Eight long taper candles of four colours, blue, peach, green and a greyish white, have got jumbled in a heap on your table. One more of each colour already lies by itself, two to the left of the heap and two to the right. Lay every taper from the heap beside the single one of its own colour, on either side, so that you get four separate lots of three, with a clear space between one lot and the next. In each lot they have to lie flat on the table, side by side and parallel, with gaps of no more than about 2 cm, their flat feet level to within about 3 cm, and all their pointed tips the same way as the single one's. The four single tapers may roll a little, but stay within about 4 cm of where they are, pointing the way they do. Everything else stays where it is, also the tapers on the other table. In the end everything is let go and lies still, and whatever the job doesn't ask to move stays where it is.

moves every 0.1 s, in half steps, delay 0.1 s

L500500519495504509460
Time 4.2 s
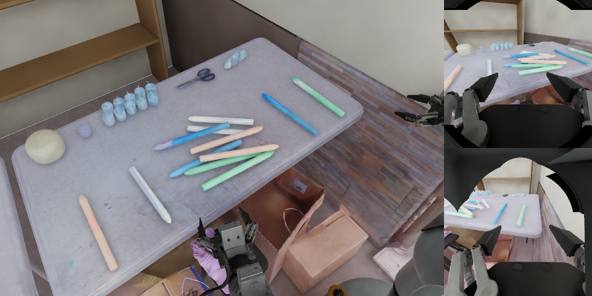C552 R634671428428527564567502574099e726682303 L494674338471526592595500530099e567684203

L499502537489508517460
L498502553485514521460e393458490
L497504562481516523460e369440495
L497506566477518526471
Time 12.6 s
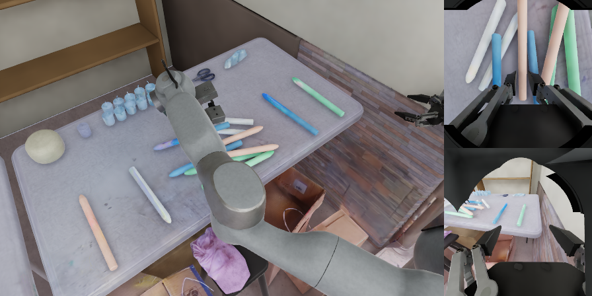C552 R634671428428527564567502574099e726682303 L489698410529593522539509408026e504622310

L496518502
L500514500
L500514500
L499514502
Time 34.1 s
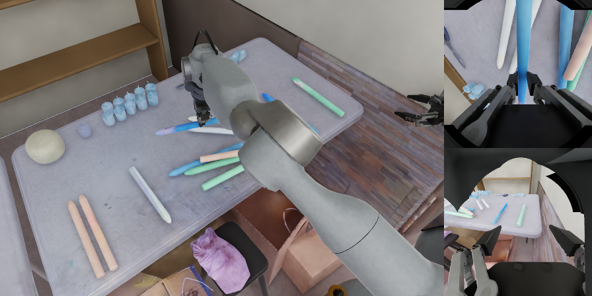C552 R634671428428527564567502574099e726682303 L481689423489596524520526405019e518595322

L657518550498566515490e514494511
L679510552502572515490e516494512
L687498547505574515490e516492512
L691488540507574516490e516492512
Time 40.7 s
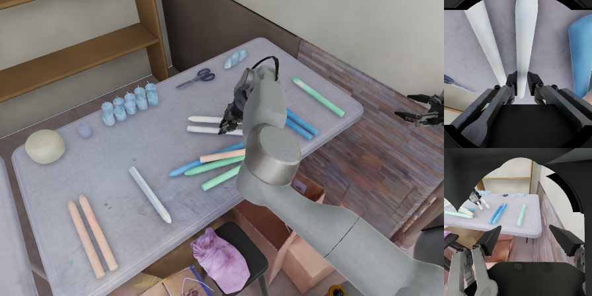C552 R634671428428527564567502574099e726682303 L493706429460590520490517402021e516616326

L499500502500500500479
L500500500500500500479
L500490500
L501480498
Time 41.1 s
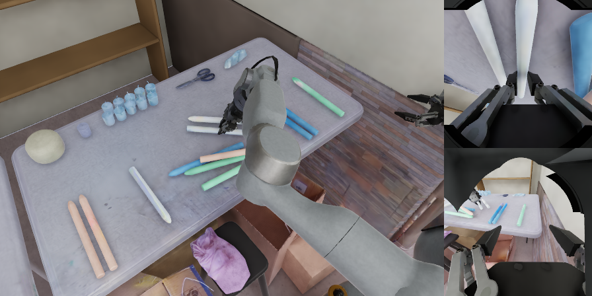C552 R634671428428527564567502574099e726682303 L493706429460590520490517402021e516616326

L501458498
L501442498
L501428498
L500422496
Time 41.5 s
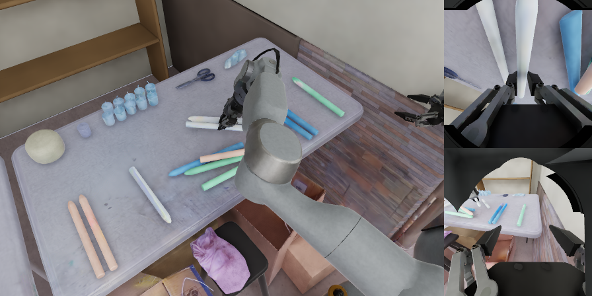C552 R634671428428527564567502574099e726682303 L493698428460590519490516402021e516612325

L501450498
L502480501
hold
hold
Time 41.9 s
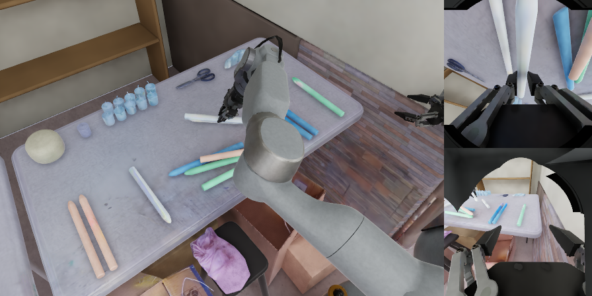C552 R634671428428527564567502574099e726682303 L493690427460590520490517402021e515607323

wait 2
L489496503502504504490e498496496
L459482505503512514490e492484486
L417460505506520525490e485468472
L390444500506530532490e479452459
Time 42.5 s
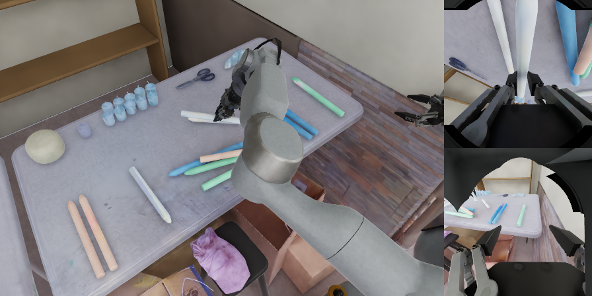C552 R634671428428527564567502574099e726682303 L487688428456587524483518403021e514605321

L375440486501538536490e474442444
L377448467493544534490e474438432
L389464441487546529490e475436423
L401486409480544521490e478436414
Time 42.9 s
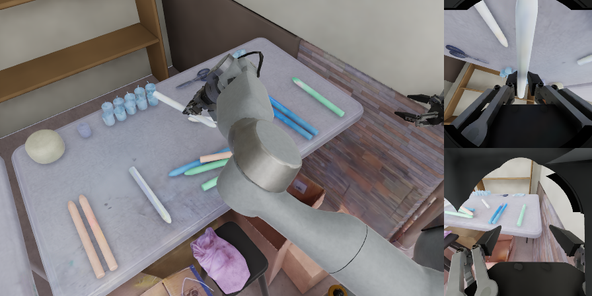C552 R634671428428527564567502574099e726682303 L463677424446575538452510413021e509594309

L422516379473540509490e480442410
L442538354471536498490e485450411
L464554341469528490490e490458414
L484558340470520484490e493468423
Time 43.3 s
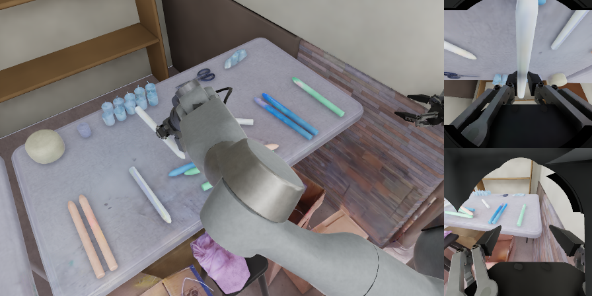C552 R634671428428527564567502574099e726682303 L449680403452578540431494428021e505584293

L503554358476516483490e496476434
L508540388482510484490e498482450
L511526432490506489490e500490469
L504506474e500496488
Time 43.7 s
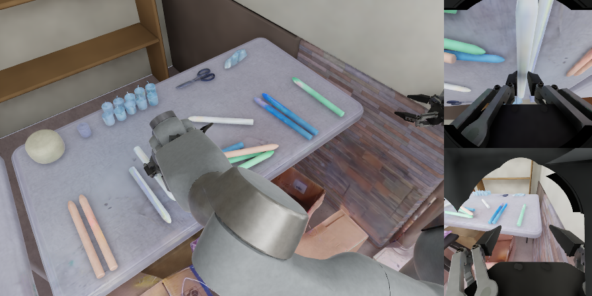C552 R634671428428527564567502574099e726682303 L448691373467590529422491438021e504579280

L502500497
L501498503
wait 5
L499516502
L497536501
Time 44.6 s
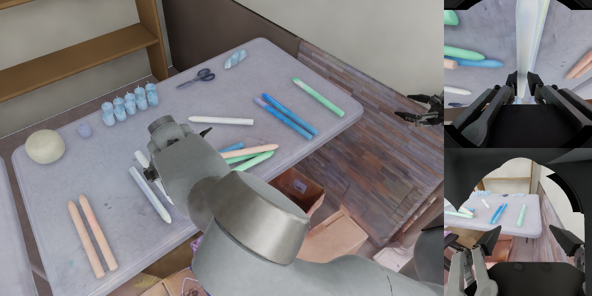C552 R634671428428527564567502574099e726682303 L448692371468591528421491439021e504578278

L497554498
L497556498500498500490e499514532
L497544498e503508533
L496534495
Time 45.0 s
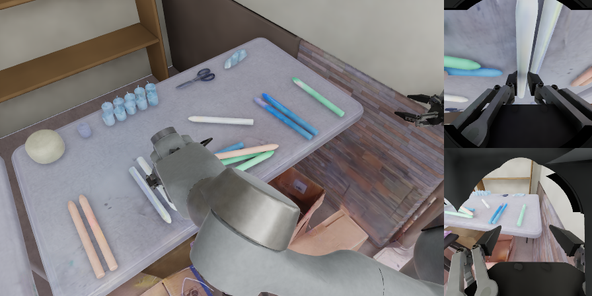C552 R634671428428527564567502574099e726682303 L448702371468590529421492439021e503581282

L493522496
L497518498
L496508500499500502514
L498502499499500502506
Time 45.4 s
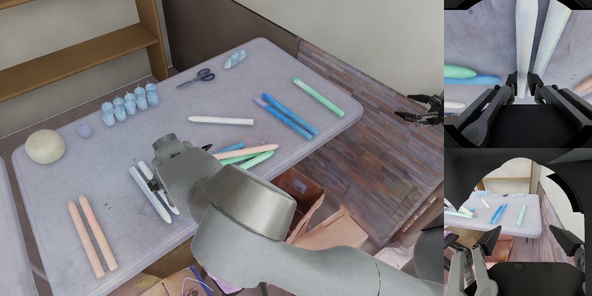C552 R634671428428527564567502574099e726682303 L448706371468590528421491439022e503583285

L496498500500500500505
hold
L497500498
hold
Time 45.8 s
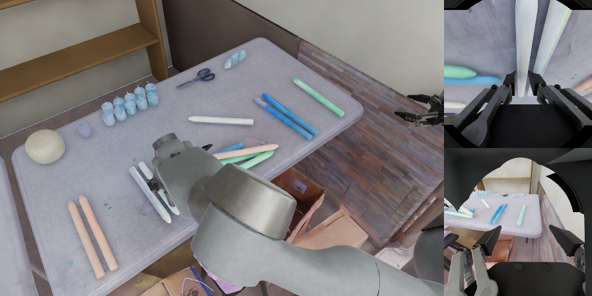C552 R634671428428527564567502574099e726682303 L448706371468590529421491439028e503583285

L499486497
L501470498
L502450504e517466499
L507444504e523462500
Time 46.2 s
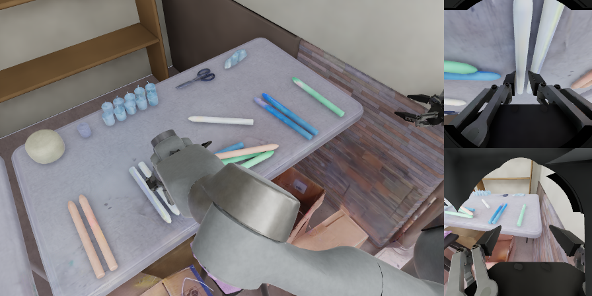C552 R634671428428527564567502574099e726682303 L447702371468590528421491439028e504581284

L506444506500500500508
L505450503500500500508
L503472499500500500506
L502490501
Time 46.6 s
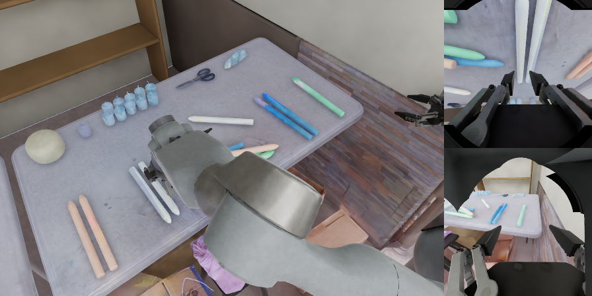C552 R634671428428527564567502574099e726682303 L448692372468590528421491439034e507575283

L504502498e506496509
Le505496508
hold
hold
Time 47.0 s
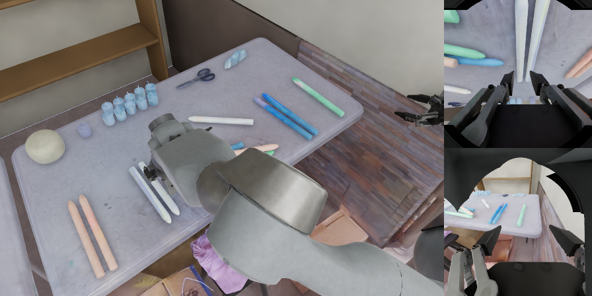C552 R634671428428527564567502574099e726682303 L448691371468590528422491439035e508574283

hold
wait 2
L499496513501498503500e502500508
L493482545506496506500e502506523
L489464590514492508500e502514539
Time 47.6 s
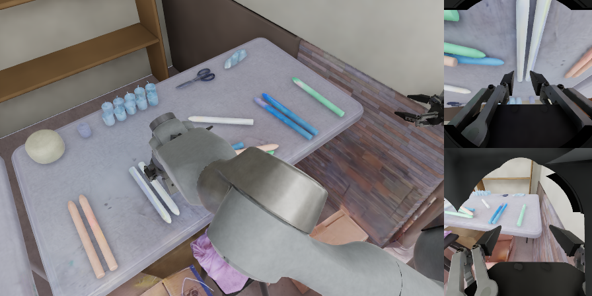C552 R634671428428527564567502574099e726682303 L448691372467590528422491438035e508574284

L490446627520486510500e502524553
L500438653524480507500e503534568
L517438666527474502500e506544579
L537448661526468495500e510554583
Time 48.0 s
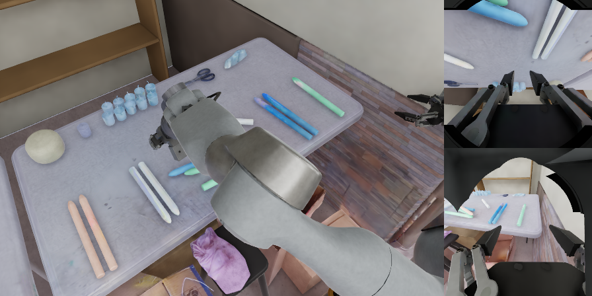C552 R634671428428527564567502574099e726682303 L448681399458584535431496428035e509579296

L560466647524464484500e513562586
L579490627521462473500e517568583
L595512601516460463500e520574578
L610532573507460455500e522576570
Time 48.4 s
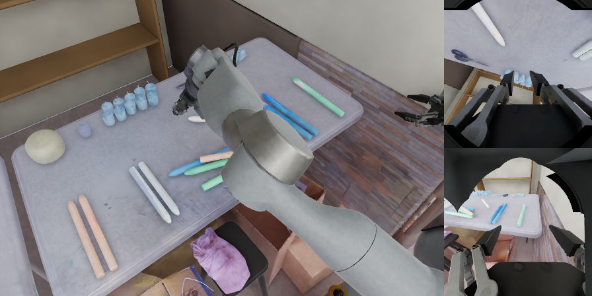C552 R634671428428527564567502574099e726682303 L460676424459583538449513415035e511590311

L617544551502464452500e525572562
L614548533497470451500e525566551
L601546515495476455500e521556539
L579534509494482464500e515544528
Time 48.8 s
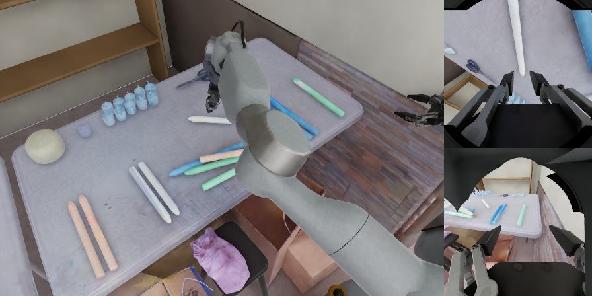C552 R634671428428527564567502574099e726682303 L488685436483594529481526405035e517605324

L546520502495488478500e511528516
L517508503499494490500e505512508
hold
L496500500
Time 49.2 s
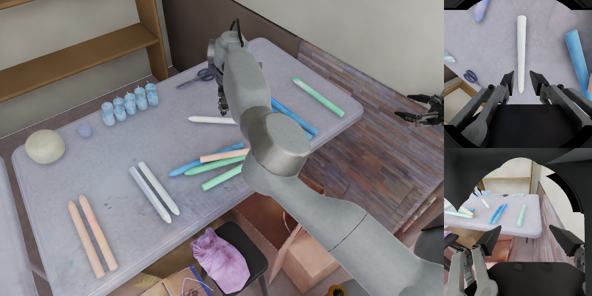C552 R634671428428527564567502574099e726682303 L497688437494596526491526404035e519610328

L497502498
hold
hold
hold
hold
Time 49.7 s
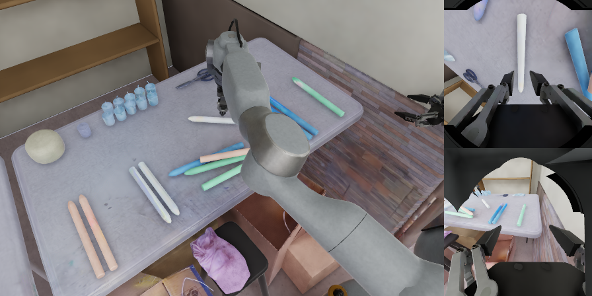C552 R634671428428527564567502574099e726682303 L496688436495596526492526404035e519610328

L502524508
L501548514
L501562514
L494558513
L495544511
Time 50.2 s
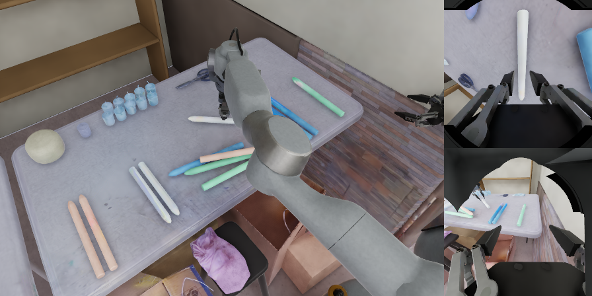C552 R634671428428527564567502574099e726682303 L498698439495596526491526404035e522615331

L496536510
L496522507
L495518504
L494512501501500503489
